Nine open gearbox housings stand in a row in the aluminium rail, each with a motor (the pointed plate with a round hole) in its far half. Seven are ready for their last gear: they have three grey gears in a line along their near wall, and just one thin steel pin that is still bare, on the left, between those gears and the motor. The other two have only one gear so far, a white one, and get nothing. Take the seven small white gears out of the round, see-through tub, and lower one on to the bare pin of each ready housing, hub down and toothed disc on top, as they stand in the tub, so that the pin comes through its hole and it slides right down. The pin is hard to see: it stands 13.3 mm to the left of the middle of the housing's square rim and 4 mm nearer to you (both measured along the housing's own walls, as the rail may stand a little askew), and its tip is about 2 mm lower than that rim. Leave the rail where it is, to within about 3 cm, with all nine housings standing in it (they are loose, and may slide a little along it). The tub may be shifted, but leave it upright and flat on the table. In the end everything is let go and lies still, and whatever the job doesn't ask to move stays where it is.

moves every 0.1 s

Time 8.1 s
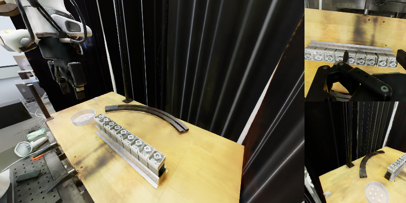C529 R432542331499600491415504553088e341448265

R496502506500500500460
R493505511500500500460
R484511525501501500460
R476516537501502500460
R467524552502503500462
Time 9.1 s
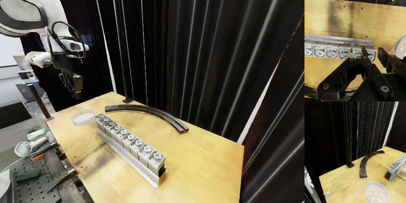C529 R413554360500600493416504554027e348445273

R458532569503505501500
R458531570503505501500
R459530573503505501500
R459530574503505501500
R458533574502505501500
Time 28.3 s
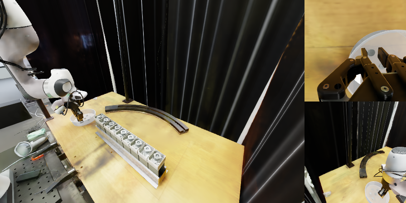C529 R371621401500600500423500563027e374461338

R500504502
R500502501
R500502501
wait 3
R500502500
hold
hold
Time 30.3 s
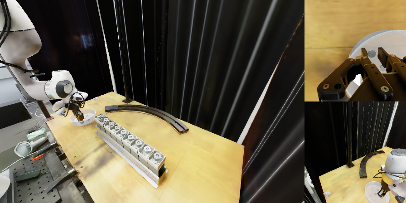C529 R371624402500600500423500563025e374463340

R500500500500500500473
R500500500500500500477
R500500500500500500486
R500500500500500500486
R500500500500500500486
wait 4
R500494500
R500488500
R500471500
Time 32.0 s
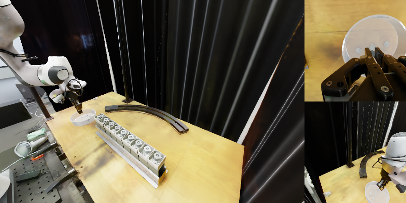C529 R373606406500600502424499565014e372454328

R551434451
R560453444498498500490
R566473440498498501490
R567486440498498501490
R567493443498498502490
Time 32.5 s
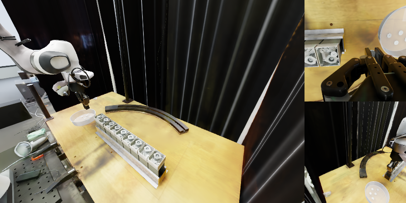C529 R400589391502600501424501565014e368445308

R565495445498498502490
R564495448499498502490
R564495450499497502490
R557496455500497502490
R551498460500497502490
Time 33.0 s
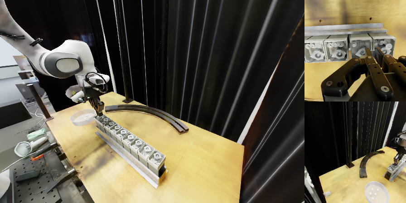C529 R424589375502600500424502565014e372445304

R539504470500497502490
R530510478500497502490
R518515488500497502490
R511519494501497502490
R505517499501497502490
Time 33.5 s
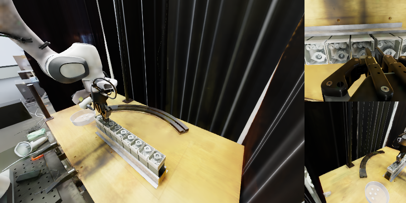C529 R436593365502600499424502565014e376446304

R503513500501498502490
R502509500
R502505500
R502503500
hold
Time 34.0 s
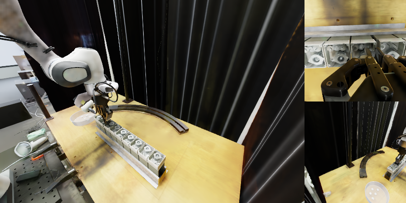C529 R436596366501600499424502565014e379447307

hold
hold
hold
hold
hold
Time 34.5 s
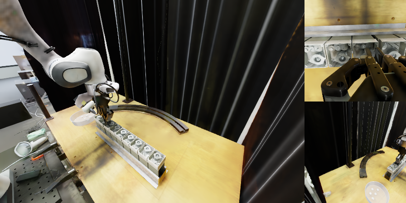C529 R437596365501600499423501564014e379447307

R499500501
R498500502
R498500502
hold
hold
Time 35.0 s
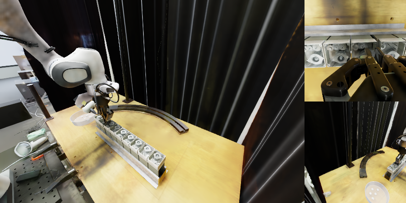C529 R436596366500600500423500563014e379447307

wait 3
R500501500
R500502500
R500503500
R500503500
R500503500
hold
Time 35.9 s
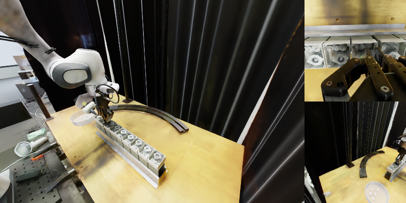C529 R436597365500600500423500563014e380447307

hold
hold
hold
R500500500500500500514
R500500500500500500513
R500500500500500500513
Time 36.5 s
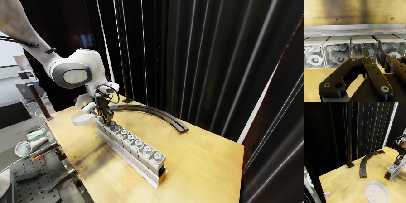C529 R436597366500600500423500563025e380448308

R500500500500500500505
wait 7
R500495499
R500490499
R494480503
R487470507
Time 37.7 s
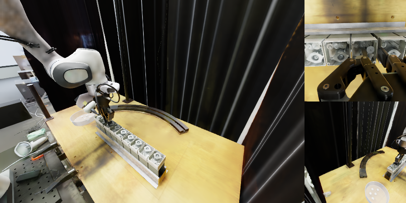C529 R437596367501600501422500563027e379447307

R466469519
R446470529
R431478537
R424486539
R424491537
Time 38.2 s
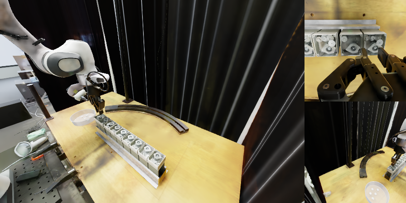C529 R422589380501600502421499562027e373446306

R426494534498502501500
R429495533497502500500
R432495535497502500500
R433496538497502500500
R435498540497502500500
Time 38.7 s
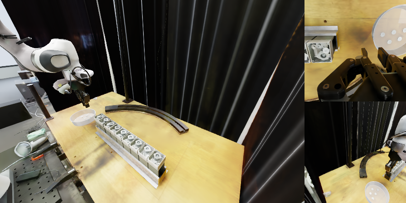C529 R392587398500600503422498562027e368446310

R437504541497502500500
R438509541496502499500
R443523539496502499500
R447536537496501499500
R461549528496501499500
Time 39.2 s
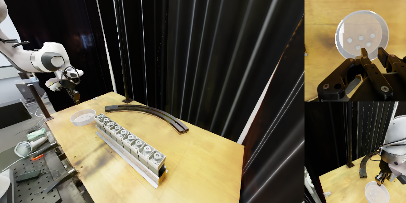C529 R370590412499600503422497562027e368449320

R473557522497501498500
R487555515498502498500
R496550510
R502537507
R503527505
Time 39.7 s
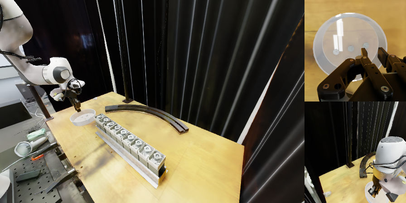C529 R362609417498600500423498563027e371459336

R503516504
R502509502500500497500
R502504501500500497500
R503502501500500497500
R503501500500500497500
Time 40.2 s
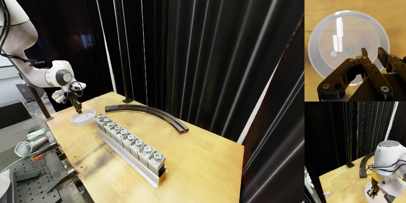C529 R362613418497600500423498563027e372462339

R503501500500500497500
R503501499500500497500
R503501499500500497500
R502501499
hold
hold
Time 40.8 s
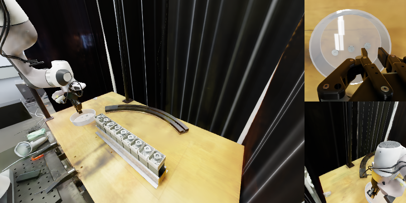C529 R363613418500600500423500563027e371462340

hold
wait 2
R500506500
R500513499
R500520499
R499525500
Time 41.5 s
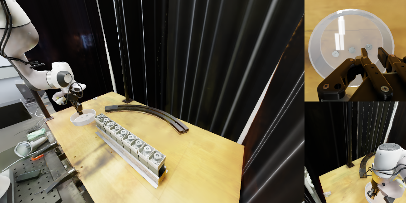C529 R363616417500600500423500563027e371463341

R499523500
R499519502
R499513503
R499508503
R499504503
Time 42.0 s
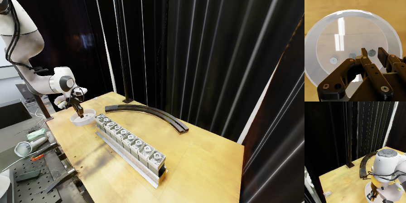C529 R363622417500600500423500563027e372467345

R500502502
R500502502
R500502502
R500502501
R499502501
R499502501
R499502501
R500502501
R500502501
hold
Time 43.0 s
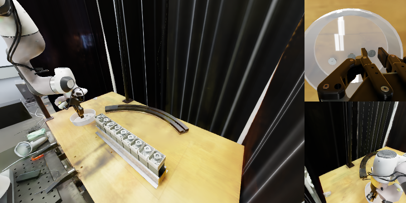C529 R363623417500600500423500563027e372468346

hold
R500501500
hold
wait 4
R500500500500500500473
R500500500500500500473
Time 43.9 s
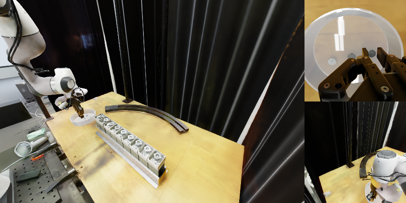C529 R363624418500600500423500563019e372468346

R500500500500500500476
R500500500500500500486
R500500500500500500487
R500500500500500500487
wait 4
R500494500
R500488500
R500471500
R500455498
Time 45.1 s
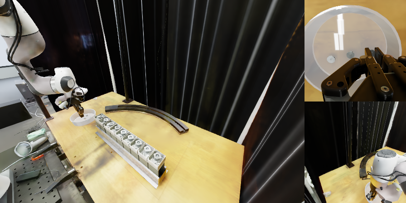C529 R363622419500600501423499563014e372467345

R503432494
R506415487
R521412472
R534416458497498500490
R550436443497498500490
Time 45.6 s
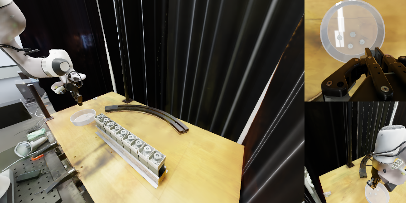C529 R367599421501600502424499565014e370456331

R559455434497498501490
R563475429497498502490
R565487429497498502490
R564493430498498502490
R563494434499498502490
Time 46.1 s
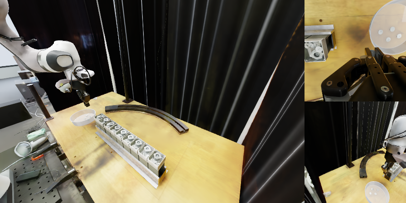C529 R393589401502600500424501565014e370447314

R561493437500497502490
R561493440501497502490
R561493442502498501490
R561494444502498501490
R560494445502498501490
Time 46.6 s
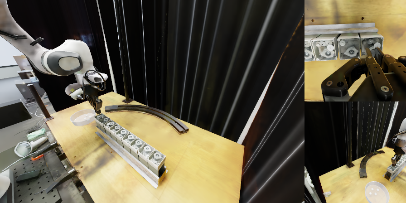C529 R422589378502600498424502565014e372445305

R560494446502497502490
R554497451502497502490
R549499456502497502490
R537505467502498501490
R529511477502498501490
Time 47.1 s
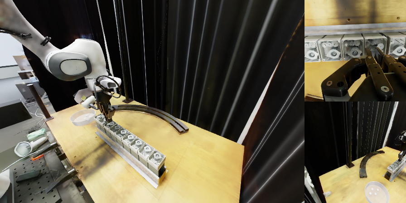C529 R443589360502600498424502565014e376446302

R518516488502498502490
R510519494502497502490
R505517499502498502490
R502513501501498502490
R501509501501498502490
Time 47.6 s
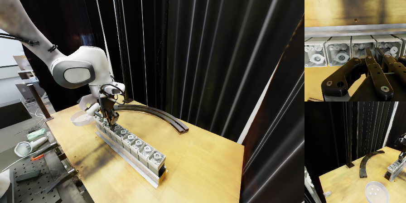C529 R446595357501600498424502565014e380447305

R502505501502498502490
R501503501502498501490
hold
hold
hold
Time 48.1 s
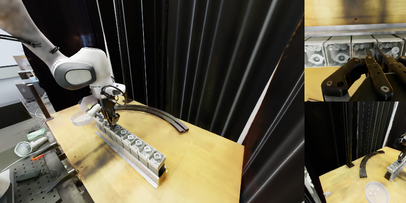C529 R446596357502600499423502564014e381448306

hold
R500501500
hold
R500502501
R499502501
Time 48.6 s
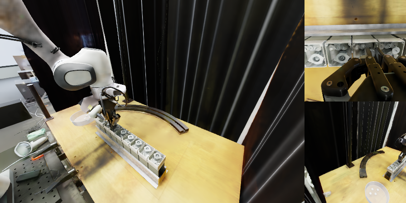C529 R446596357501600500423501563014e382448306

R499502501
R499502501
R500502501
R500502501
hold
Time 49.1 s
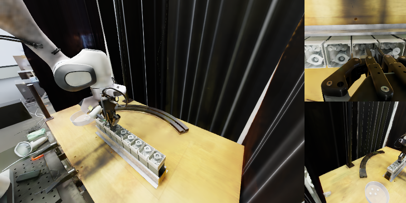C529 R446597357501600500422500563014e382448306

hold
hold
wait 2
R500500501500500500514
R500500501500500500514
R500500500500500500514
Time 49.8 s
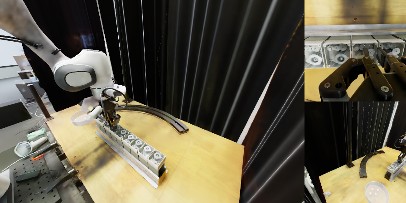C529 R446597357501600500422500563022e382448306

R500500500500500500506
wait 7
R500495500
R500490500
R493480505
R486470508
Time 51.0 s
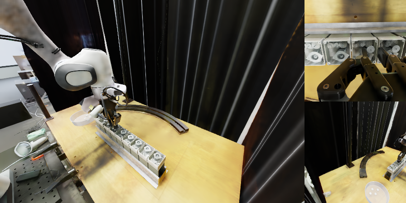C529 R447596358501600501422501563028e382448306

R464469520
R446470531
R430478539
R422486541498502501500
R421491538498503501500
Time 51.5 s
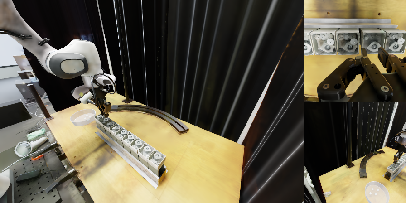C529 R432589373501600502421500561028e375446305

R424494536498503501500
R427494535498503501500
R429494535498503500500
R430495536497503500500
R431495539497503500500
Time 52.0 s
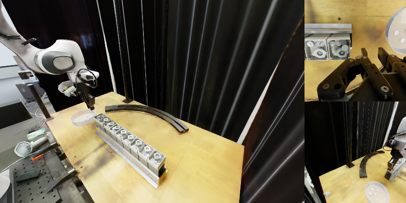C529 R404588390500600503421499561028e369445308

R433499541497503500500
R435505542497503500500
R441520540496502499500
R446534538496502499500
R460548529496502499500
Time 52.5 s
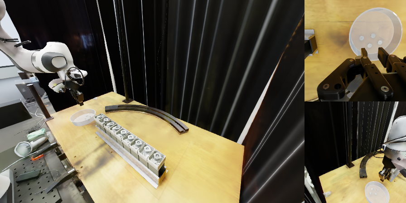C529 R377592408499600502421498562028e369449318

R473557524497502499500
R487556515498502498500
R496551510498502498500
R501538506499502498500
R503527504499501497500
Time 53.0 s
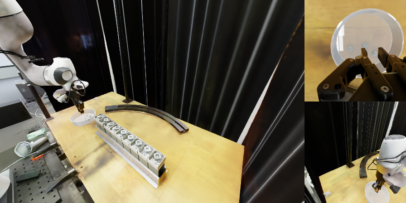C529 R371610412497600500422498563028e373458334

R504516503499501497500
R504510502500501496500
R503504501500501496500
R503502500500501496500
R503501499499501496500
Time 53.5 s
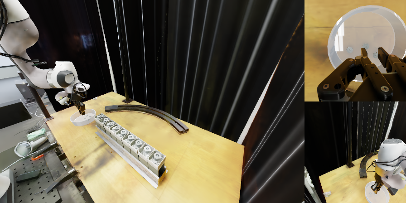C529 R371613413497600500422498563028e374460337

R503501499499501497500
R503501499499501497500
R504501498499501497500
R503501498499501497500
R502500498
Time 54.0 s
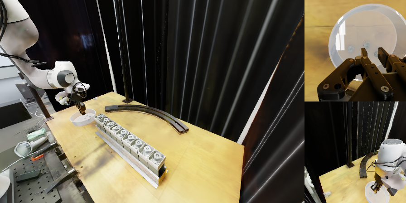C529 R372613413499600500423499563028e374460337

hold
hold
hold
hold
hold
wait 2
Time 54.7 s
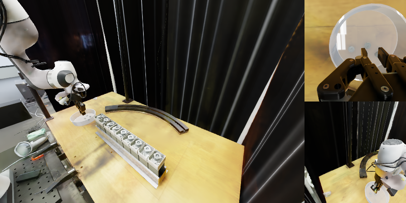C529 R372613413500600500423500564028e373460337

R500506499
R500512499
R499520499
R499526500
R498525503
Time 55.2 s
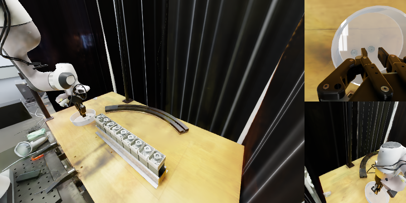C529 R372617411501600498423502563028e374462339

R498522505
R498515506503500501500
R498510507503500501500
R498507506503500501500
R498505506503500501500
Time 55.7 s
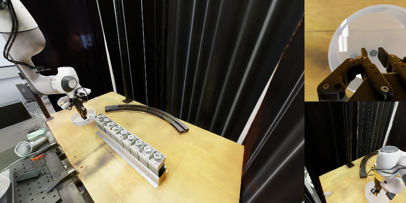C529 R372622411501600497423502563028e374465342

R498504506503500501500
R498504505503500500500
R498504505503500500500
R498505505503500501500
R498505503
R499504501
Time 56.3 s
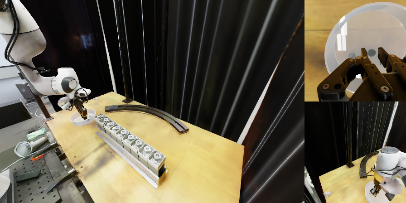C529 R372623412500600499423501563028e374466343

R500503501
hold
hold
hold
R500501500
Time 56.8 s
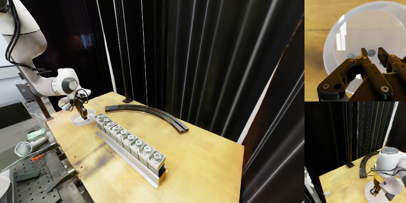C529 R372623413500600500423500563028e374466344

hold
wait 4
R500500500500500500473
R500500500500500500473
R500500500500500500476
R500500500500500500486
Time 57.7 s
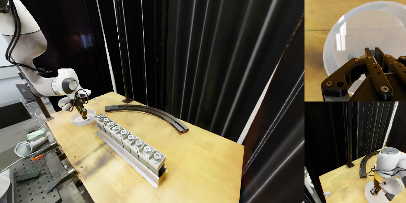C529 R372623413500600500423500564014e374466343

R500500500500500500486
R500500500500500500486
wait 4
R500494500
R500489500
R500473500
R500458499
R501436496
R503420489
R514415476
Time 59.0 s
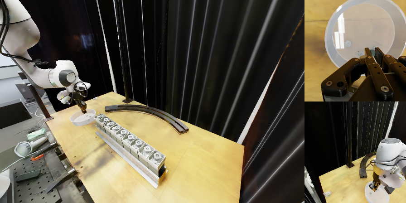C529 R373609417500600502423498564014e374460336

R524416465
R539433451497498499490
R549449442497498499490
R554469436
R556482435
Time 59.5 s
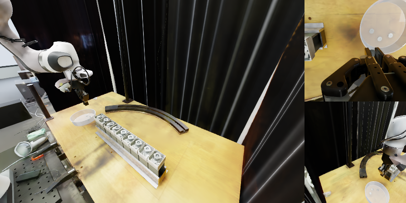C529 R391590404501600501423500564014e370448316

R557490436
R556492438
R555493442
R555492444
R554492447
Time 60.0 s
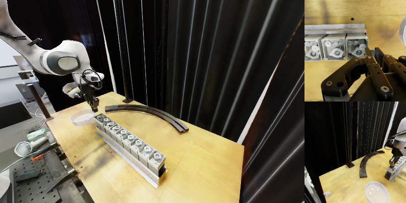C529 R415589383501600498423502564014e372446307

R554492448
R554493449
R554493450
R555494452
R555494453
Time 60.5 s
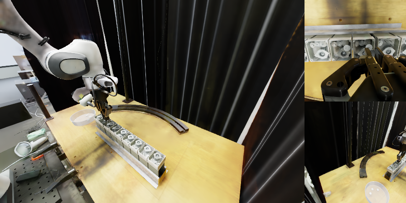C529 R436589365501600498423502564014e375445303

R551496460
R547499466
R537507476
R529514484
R519518493
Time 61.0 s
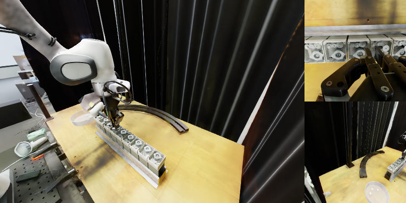C529 R453589349502600499423502564014e379446301

R511519499
R506516502
R503512504
R503507504
R502504504
